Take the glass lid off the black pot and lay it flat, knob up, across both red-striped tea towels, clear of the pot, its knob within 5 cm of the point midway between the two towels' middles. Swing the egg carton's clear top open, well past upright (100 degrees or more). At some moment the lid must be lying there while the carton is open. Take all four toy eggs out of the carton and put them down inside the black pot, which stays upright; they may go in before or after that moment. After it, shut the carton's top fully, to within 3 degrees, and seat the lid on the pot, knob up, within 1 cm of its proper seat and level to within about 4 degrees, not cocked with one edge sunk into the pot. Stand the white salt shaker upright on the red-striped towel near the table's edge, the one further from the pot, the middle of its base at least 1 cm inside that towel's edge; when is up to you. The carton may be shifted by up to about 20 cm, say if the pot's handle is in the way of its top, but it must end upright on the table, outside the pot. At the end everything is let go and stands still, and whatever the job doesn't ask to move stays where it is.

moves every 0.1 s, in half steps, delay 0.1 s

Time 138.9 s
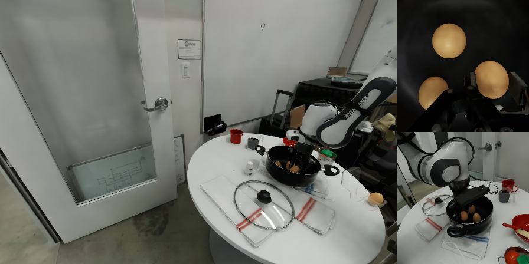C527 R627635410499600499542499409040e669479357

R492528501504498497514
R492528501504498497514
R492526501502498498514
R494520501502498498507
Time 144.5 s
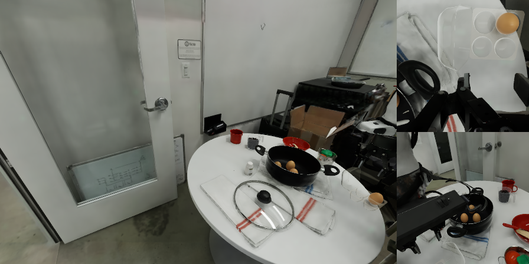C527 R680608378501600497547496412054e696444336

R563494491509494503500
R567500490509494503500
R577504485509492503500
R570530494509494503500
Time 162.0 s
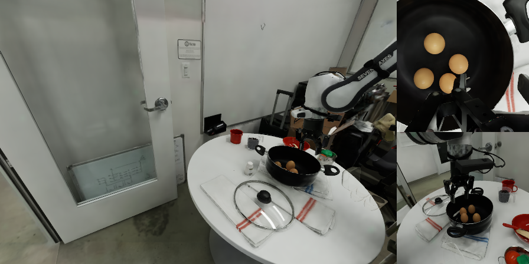C527 R636606408512598485544481412062e678460349

R567496488491500505500
R575496487490500503500
R561496491493498505500
R563496491493498505500
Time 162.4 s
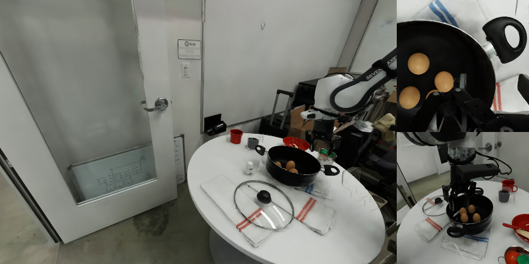C527 R647607406513597481542477412062e683459349

R567498490490498503500
R577498491490500503500
R562498495492500503500
R564498495493500505500
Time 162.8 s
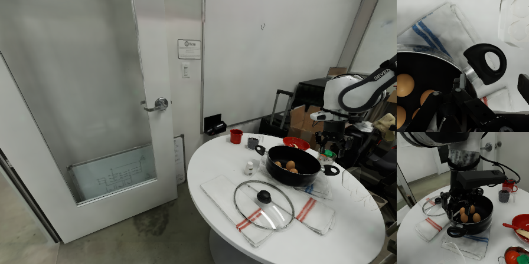C527 R660607404514596477541473413062e688457349

R564500493493500505500
R564500493493500505500
R560500495493498505500
R536498499495498505500
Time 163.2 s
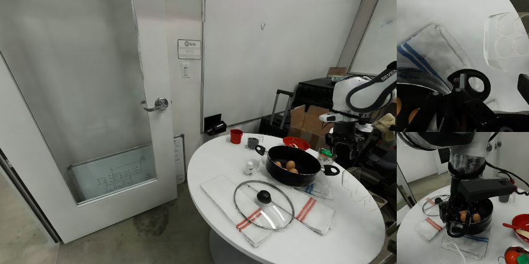C527 R671608402515595473539469413062e691456348

R522506499497498507500
R512512498497496507500
R510518499497496507500
R508520501499496506500
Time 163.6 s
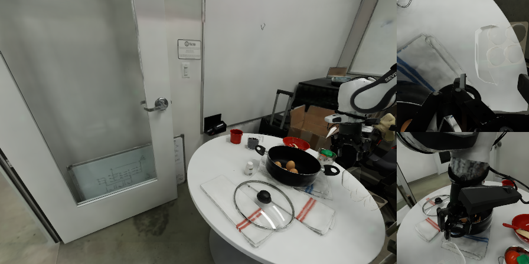C527 R677609400516594471538467414062e693456348

R507522505499496506500
R505524507499496506500
R503526510501496508500
R503530510501496508500
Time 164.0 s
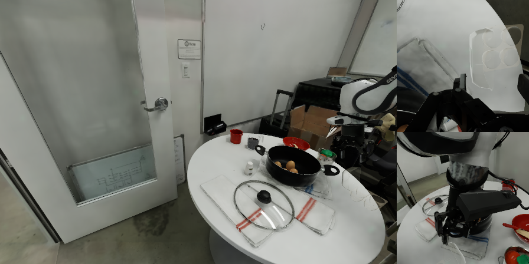C527 R679610398517594470538466414062e694457348

R503530510501496508500
R500526514503496508500
R494522517503496508500
R493520519503496510500
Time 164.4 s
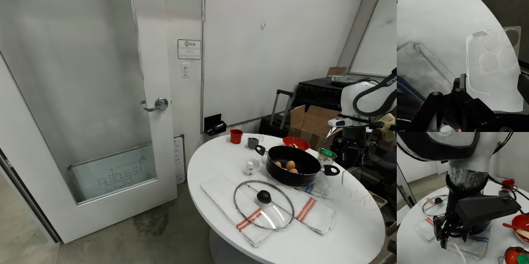C527 R681611397517593469537464414062e694457349

R491518520503494510500
R491518520503494510500
R492516517503496508500
R492512513
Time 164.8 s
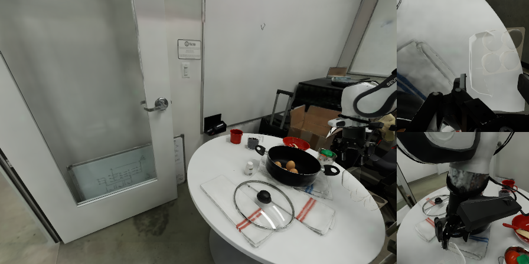C527 R681612398515594470539466414062e694458349

R494506511
R493502507
R493498505
R494498501
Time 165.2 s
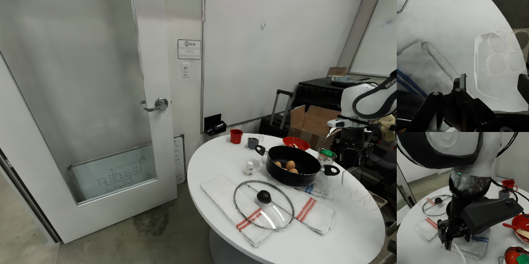C527 R680614400514595471541468415062e695459350

R498498498
R499498496
R501498496
R501498496
R501498496
R499498496
R499498496
R499498496
R499498496
R501498496
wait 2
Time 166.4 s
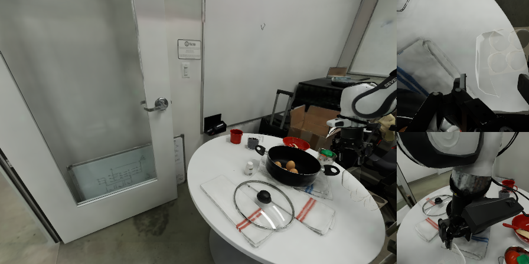C527 R680614400514595471541468414062e695459350

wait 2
R504510497
R509524495
R511536492
R513542492500498500500
R512538498
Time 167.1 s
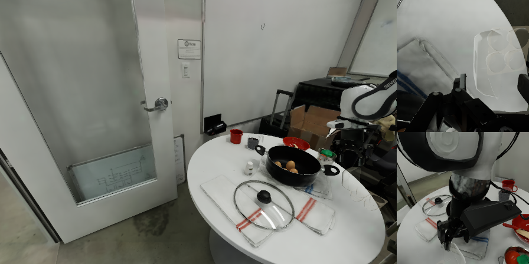C527 R680616397513594469540466415062e695461351

R511536504
R511532508506496499500
R512530510506496499500
R512524510506496499500
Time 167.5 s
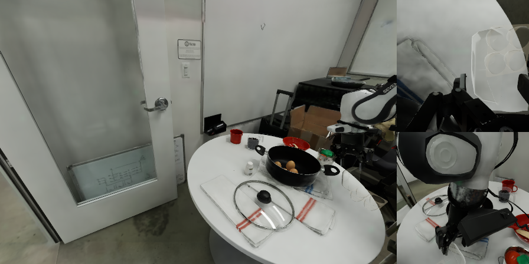C527 R680619396513594468540465415062e696463352

R512524510508496497500
R513526508508496497500
R513526506508496497500
R511524506506496497500
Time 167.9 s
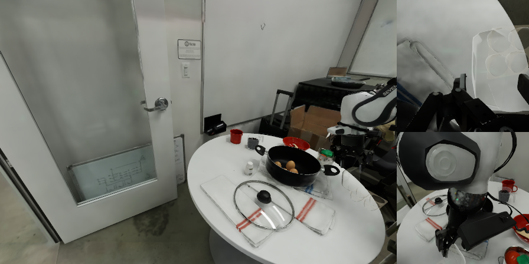C527 R681621395513594468540466415062e696464353

R509518507506496497500
R508514511506496497500
R508510513508496497500
R508510513508496497500
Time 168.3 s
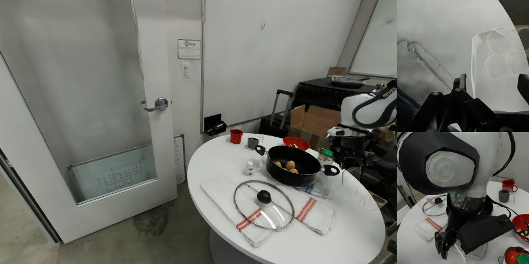C527 R681623395512594468540465415062e696465354

R508510513508496497500
R507510509506498497460
R505508503504500497460
R500504500502500498460
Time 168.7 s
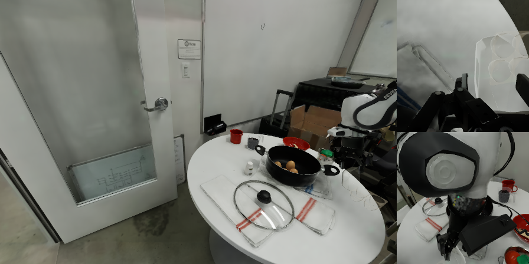C527 R682624396513595470542467415053e696465354

R500500500500500498460
R498498500500502498462
R500498500500502500464
R502498500500500500465
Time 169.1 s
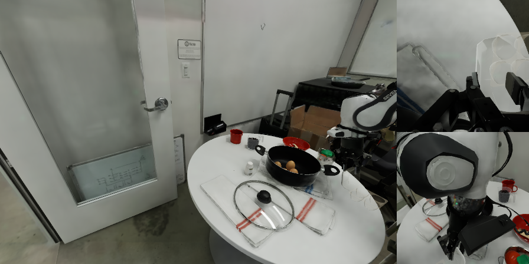C527 R682624396514595471542468415035e695465354

R502498500500500500465
hold
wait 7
R502490498515500506490
R503484495528500514490
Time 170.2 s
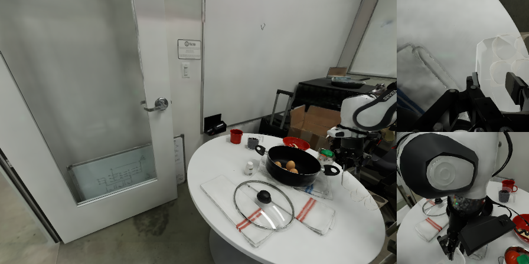C527 R682624396514595472541468415035e695465354

R506478487539500518490
R507472477544502522490
R508470471546502524490
R507470469546502524490
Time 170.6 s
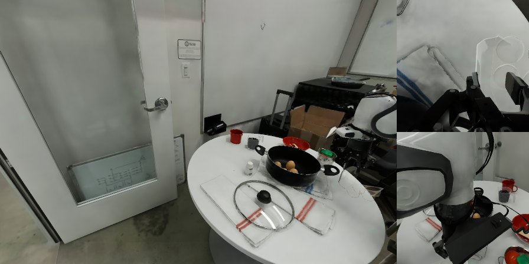C527 R682624397505600492544490411035e697461352

R505474469546502522490
R504478471544502522490
R498484474543500520490
R497492478543500520490
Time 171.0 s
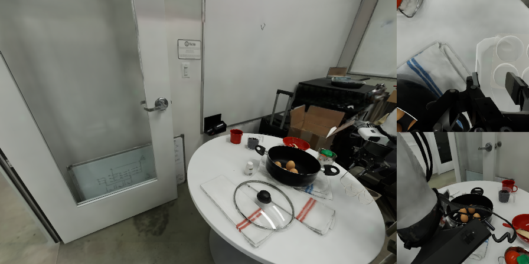C527 R684620394492598517543519412035e696460351

R500504484530500512490
R507510491517500506490e545532518
R508510499508498501490
R507504505
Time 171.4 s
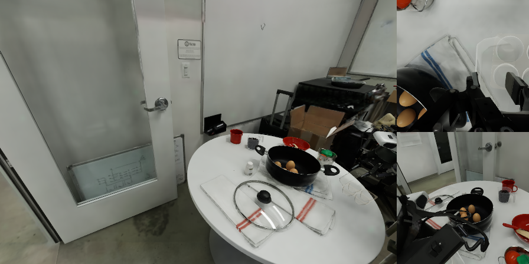C527 R683620391486594531540535415035e696464353

R505502507
R503504504
R500504502500500500519
R502504500500500500519
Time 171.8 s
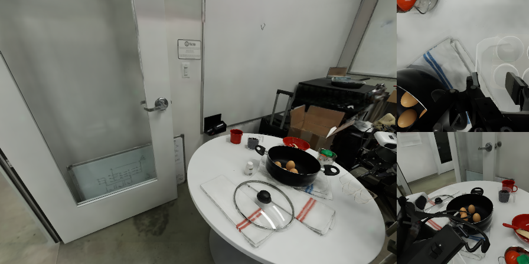C527 R684620392486593533541536416035e699465354

R502504498500500500519
R502504498500500500512
hold
Re490500501
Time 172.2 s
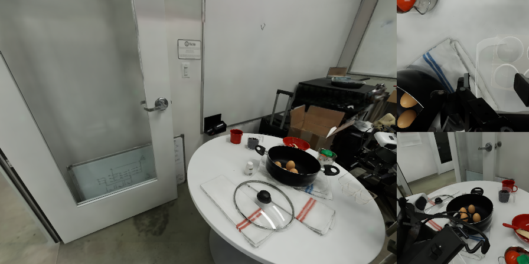C527 R684620392486593533541536416054e700465354

Re488500502
Re486498500
Re484498500
Re484498500
Re484498500
Re484498500
R503480493e488480490
R506462487e493462477
R506456487491500497500
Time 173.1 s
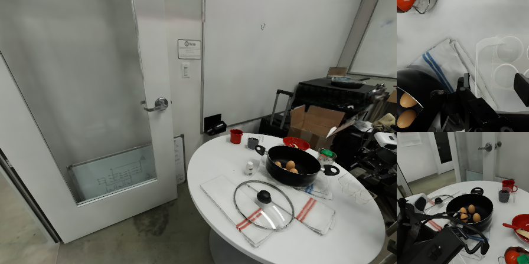C527 R684620392485593533541536416054e701465353

R505452491483502492500
R502456498468502487500
R497460507457504482500
R490460514452504479500
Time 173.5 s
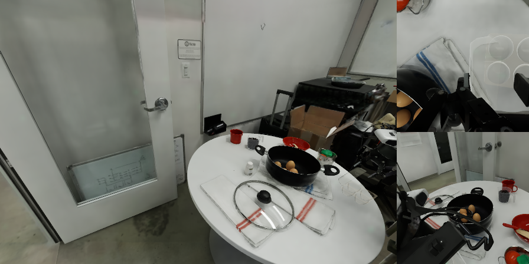C527 R685617390489596524542527413054e700458349

R489462522450504477500
R493470519465504481500
R496480515480506487500
R501490506491506493479
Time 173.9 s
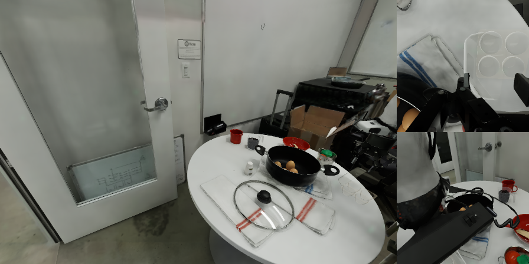C527 R684613392497600503544504410054e697450343

R502498498495506495479
R504498499495506497483
R502496500497506496493
R503496504
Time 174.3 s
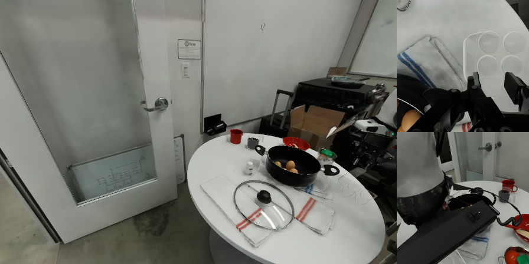C527 R684613392498600501543501410033e696450343

R501496506
R503496506
R505496503
R504496501
